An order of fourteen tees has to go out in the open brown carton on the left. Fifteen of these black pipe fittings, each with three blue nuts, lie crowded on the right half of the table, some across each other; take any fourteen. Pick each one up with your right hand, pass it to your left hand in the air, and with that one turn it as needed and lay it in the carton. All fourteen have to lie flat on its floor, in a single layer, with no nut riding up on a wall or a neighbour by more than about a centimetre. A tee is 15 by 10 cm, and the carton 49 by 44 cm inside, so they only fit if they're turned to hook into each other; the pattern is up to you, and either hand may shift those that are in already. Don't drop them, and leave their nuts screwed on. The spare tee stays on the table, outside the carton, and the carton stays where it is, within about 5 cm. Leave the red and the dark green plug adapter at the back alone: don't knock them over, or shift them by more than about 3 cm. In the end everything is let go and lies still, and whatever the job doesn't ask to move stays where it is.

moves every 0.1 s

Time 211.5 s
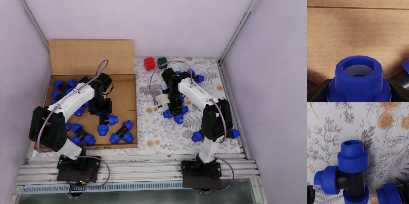C560 R537723370498600503471497596093 L451723356504600498599496511055

R501506492495498497500 L487502498502501506490
R501506492495498497500 L488502498502500506490
R501505493496498497500 L489501498501500505490
R501503495497499498500 L493500499501500503490
R501501497 L496500500
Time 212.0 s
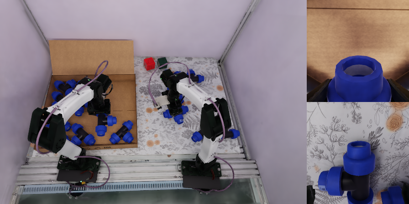C560 R538725368501600499469501595093 L448723355500600500599500510055

L497501500
hold
hold
hold
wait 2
R501506501501499501494 L502506501
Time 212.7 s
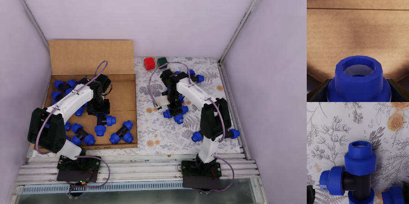C560 R538725368501600498469502595092 L447724355499600500599501510055

R501512501502497501494 L502511503501501499490
R501519501502497501495 L502518503
R502525500 L502521504
R501525501 L502523505
R500526503 L502524505
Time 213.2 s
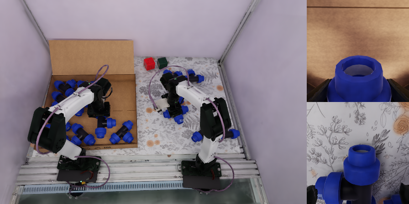C560 R538730368501600499466501594087 L447729355499600500600501509055

R500527503 L502525506
R500529503 L502526505
R501529503 L502525506
R500525503 L502523505
R500521503 L502520505
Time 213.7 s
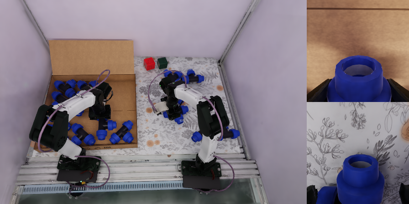C560 R538739368500600499466501594087 L447737355500600501600500509055

R501515502 L502515504
R501514501 L502513503
R502514500 L501513503
R502515499 L501514502
R503516498 L501516501
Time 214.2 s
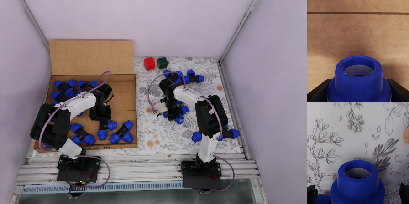C560 R538742368500600500466500594087 L448740356500600502600500509055

R503516498 L501515501
R503513498 L501512501
R502510499 L501509501
R502507499 L500508500
R503506499 L500507499
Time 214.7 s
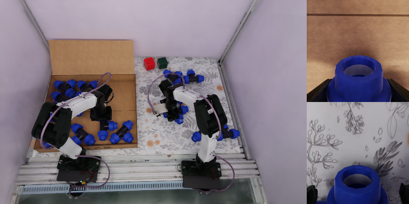C560 R537744369500600500466500594087 L448742356500600502600500509055

R503506498 L500506499
R503506498 L500504499
R503505498
R502503499
R502502500
